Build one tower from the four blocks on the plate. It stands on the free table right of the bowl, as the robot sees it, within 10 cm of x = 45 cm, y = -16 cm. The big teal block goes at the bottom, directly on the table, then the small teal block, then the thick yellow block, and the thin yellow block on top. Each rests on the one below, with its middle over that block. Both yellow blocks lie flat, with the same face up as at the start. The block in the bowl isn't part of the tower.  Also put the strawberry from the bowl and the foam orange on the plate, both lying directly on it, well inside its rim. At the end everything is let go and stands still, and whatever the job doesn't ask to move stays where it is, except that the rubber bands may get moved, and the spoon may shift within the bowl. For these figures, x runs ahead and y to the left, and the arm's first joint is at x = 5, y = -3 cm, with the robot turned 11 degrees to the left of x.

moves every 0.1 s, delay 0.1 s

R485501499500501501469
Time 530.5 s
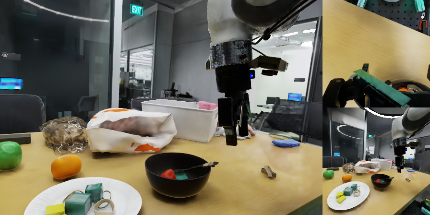C507 R546533365517598495441506419084e631447300

R470502497501502502469
R469501497501503502473
R460500495501504501482
R454499495500504502491
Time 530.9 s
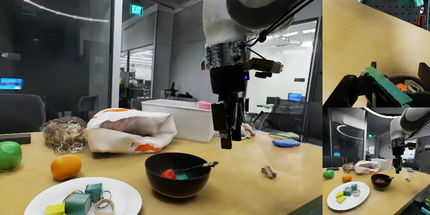C507 R541535365516599496440506420054e628445302

R446499494500505503500
R456499495500504502500
R455499495499504501500
R452499495500505502500
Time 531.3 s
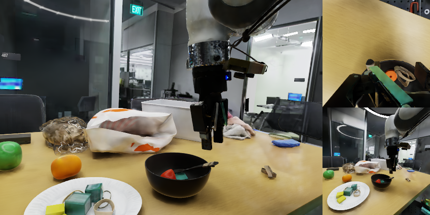C507 R529535364514599497438506422054e621440306

R446499494500506503500
R456499494499505502500
R455499494499504502500
R451499494499505502500
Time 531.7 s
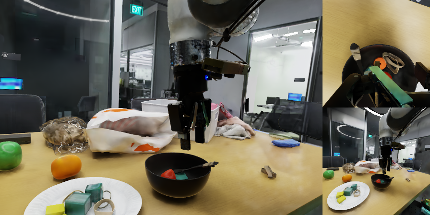C507 R519536363512599498436506424054e614437311

R445499493500505503500
R455499493499504502500
R454500493499505502500
R451500494499505503500
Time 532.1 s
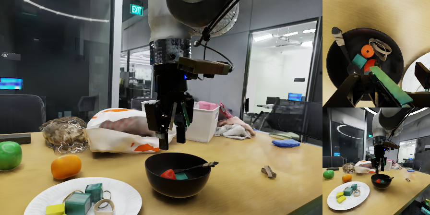C507 R506536362510600499433506426054e605435316

R446500493499506504500
R456500493499505503500
R455500493499505502500
R451500494499505503500
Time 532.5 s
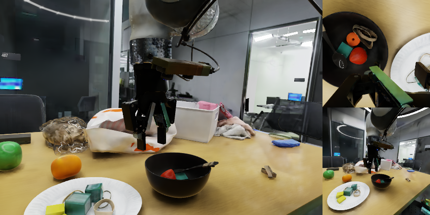C507 R495537361507600499430504428054e597433320

R446500494500505503500
R456500495500504502500
R455500496500504502500
R455500498501504502500
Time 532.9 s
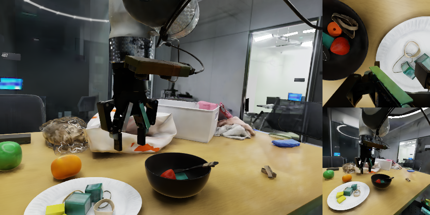C507 R484537359504600498428502431054e590433324

R455500500501504502500
R458500500501504502500
R468500501501503501500
R472499501502503501500
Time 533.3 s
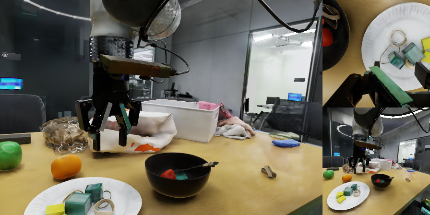C507 R473538358502600498426500433054e583434329

R475498501502502501500
R476498500502502501500
R479498500
R480498501
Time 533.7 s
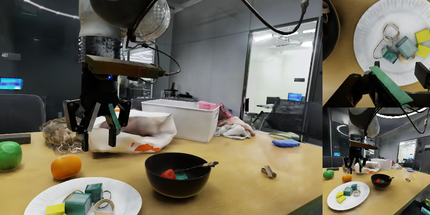C507 R467538357501600498425500434054e578435332

R482498501
R482498501502502501500
R483498501502502501500
R485498501
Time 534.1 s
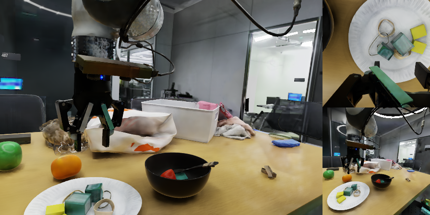C507 R464538357501600498424499435054e576435333

R488498501
R490498501
R492497502
R493497502
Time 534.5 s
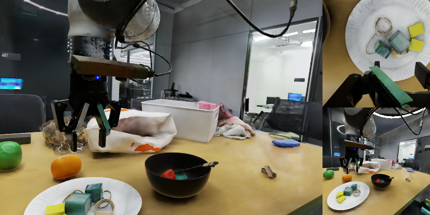C507 R463539357501600498424499435054e575435334

R493497502
R494497502
R494498501
R496499500
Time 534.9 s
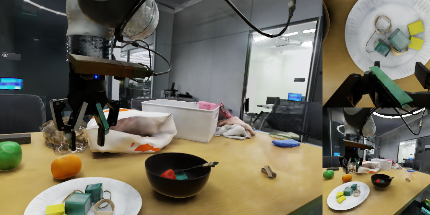C507 R462538357500600499424500435054e574436334

R498500500
hold
hold
hold
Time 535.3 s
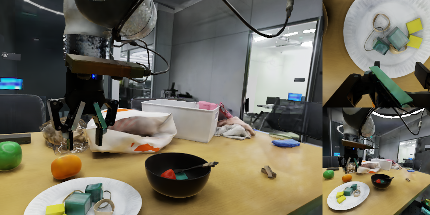C507 R461538357500600500423500436054e573436334

hold
R501507496500508500500
R501514492500516500500
R501521488500522500500
R502525486500525500500
R504527486500526500500
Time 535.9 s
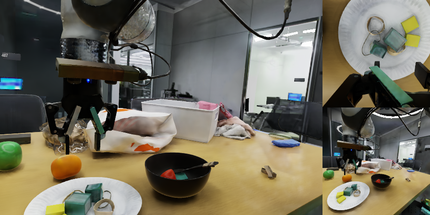C507 R460541355500600499414500449054e572436335

R504527486500526500500
R505527487501526500500
R505527488501527500500
R505528489501527500500
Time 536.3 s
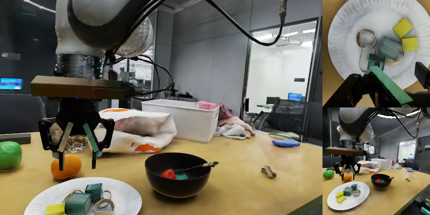C507 R460548351500600499404500474054e570437335

R505527491500526500500
R506520494500519500500
R506518496500514500500
R505517498500511500500
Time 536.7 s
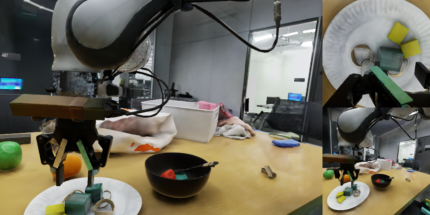C507 R460556349501600499400501499054e567438337

R505516498500509500500
R505516499500507500500
R505511499501505500500
R506510499
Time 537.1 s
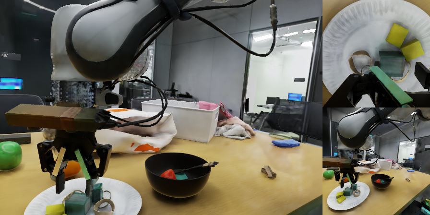C507 R460560348501600499400501506054e565439337

R506510499
R506511500
R506512500
R506510501
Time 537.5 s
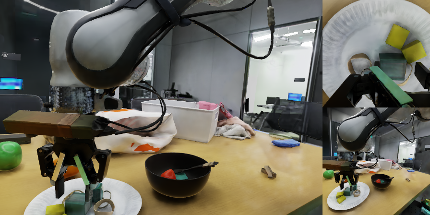C507 R460562348501600500400501508054e564439338

R506507501
R506504501
R506502501
R505501501
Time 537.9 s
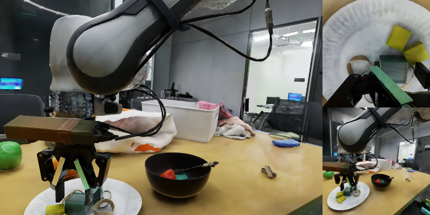C507 R460564348501600500400501508054e563440338

R504500501
R503498501
R503497500
R502497500
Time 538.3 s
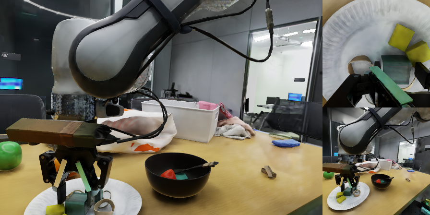C507 R461565348501600500400501508054e564439338

R502497500
R501498500
hold
hold
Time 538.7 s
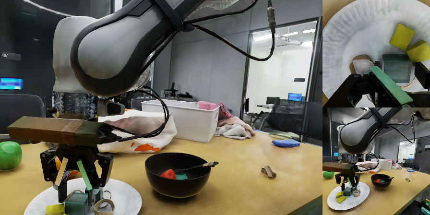C507 R461564348500600500400500508054e564439338

hold
hold
R500501499499500500460
R500501499499500500460
R500501499499500500460
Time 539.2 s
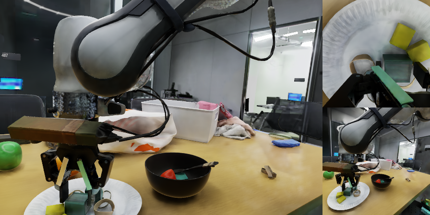C507 R461564348500600500400500508046e565439338

R499500499499500500460
R499500499499500500460
R499500499499500500460
R499500499499500500460
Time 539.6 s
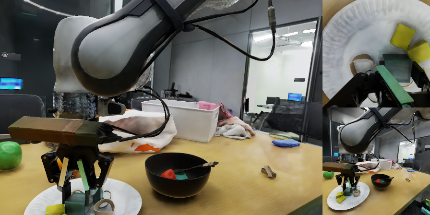C507 R461564348500600500400500508040e565439338

hold
hold
hold
hold
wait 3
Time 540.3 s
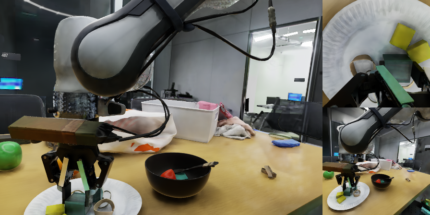C507 R461564348500600500400500509040e565439338

hold
R499484500
R500468500
R507447506
R516432512
R527438521
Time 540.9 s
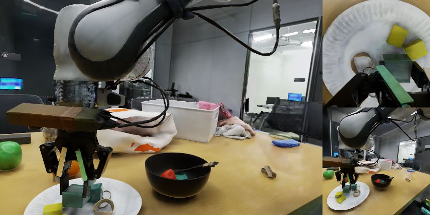C507 R460557348500600498400500509040e568438336

R535451528
R541465532
R535481525
R538490525
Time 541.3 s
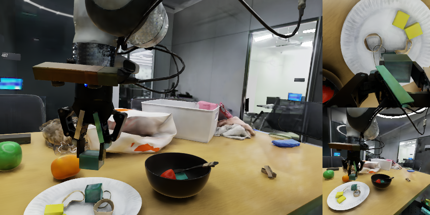C507 R468540356499600499400499508040e579434331

R540493525
R545494529
R539494524
R540494525
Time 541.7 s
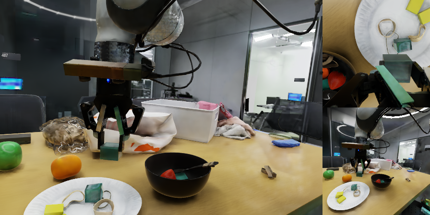C507 R476539364499600499400499508040e585433329

R542496526
R546497529
R539497523
R540497524
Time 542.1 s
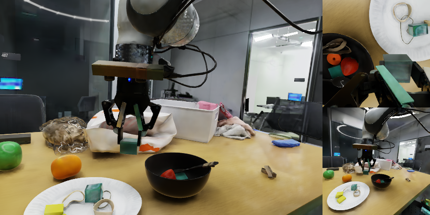C507 R486538372499600499400499508040e590433327

R541498524
R545498528
R538498522
R539498523
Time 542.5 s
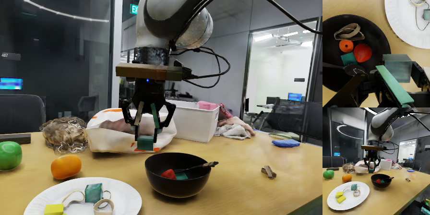C507 R495538380499600499400499508040e595433325

R541498524
R545499529
R539499524
R540499525
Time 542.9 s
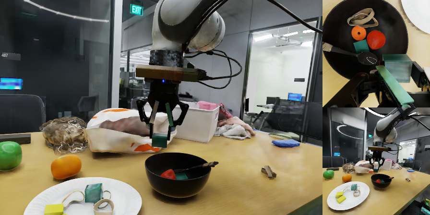C507 R502538386498600498400498509040e598433323

R542498526502499497490
R546498530503499497490
R541498526503499497490
R542499527503499497490
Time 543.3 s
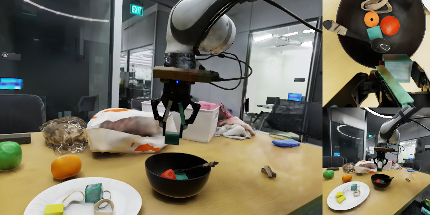C507 R511538394497600497400497509040e601433322

R543500527503499496490
R547501531503499496490
R540501525503500496490
R540504526502500496490
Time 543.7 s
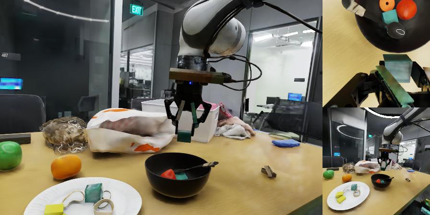C507 R522538403497600498400497509040e603433322

R541506527502499496490
R540508527503499496490
R541513530503499496490
R541518531503499497490
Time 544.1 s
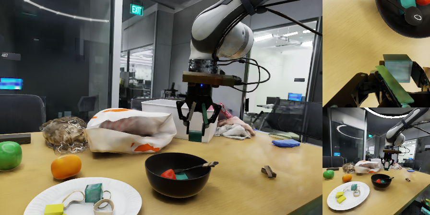C507 R531540409497600497400498509040e603434322

R531516525503499497490
R529523524503499496490
R528530525503499496490
R523526521503499496490
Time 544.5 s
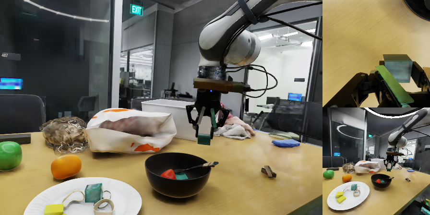C507 R538545415497600498400497509040e602433325

R521531518502499496490
R518532515502499496490
R516532514503499496490
R514530511503499496490
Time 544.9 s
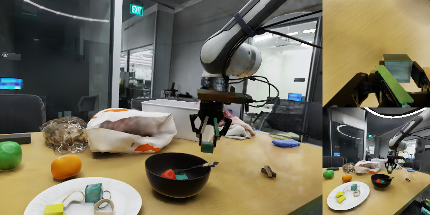C507 R541552418497600497400497509040e600433328

R512527509503499496490
R511522508502498497490
R510518507502498497490
R509515507502499497490
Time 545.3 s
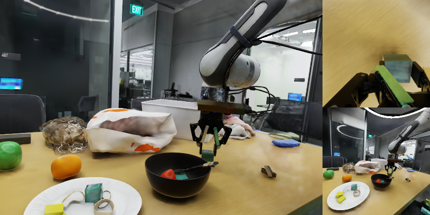C507 R543560419498600498400498509040e597433332

R508513506502499497490
R508511505502499497490
R508511505502499498490
R507511505502499498490
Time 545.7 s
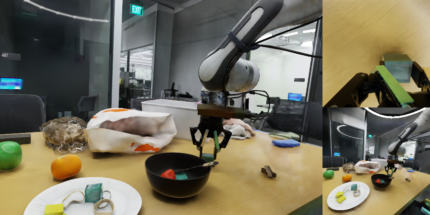C507 R543563419498600498400498509040e595433334

R507510505502499498490
R507508504502499498490
R507506504502499498490
R507505504502499498490
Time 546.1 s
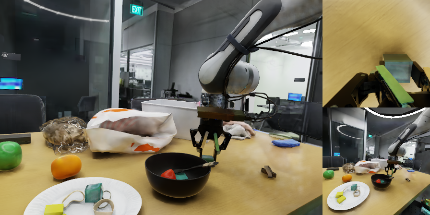C507 R543564420498600498400498509040e595433335

R507506504502499498490
R507506504502499498490
R507505503501499497490
R507505502
